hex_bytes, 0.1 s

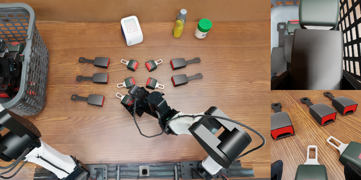R -20 825 274, -74 44 51, 56 -1 83, 72. L -482 689 360, -1 84 55, 100 1 1, 49. Camera 888, 1 94 35, 100 -1 0

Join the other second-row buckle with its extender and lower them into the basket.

80080080080080080042B7E68028688097F57E2B2D
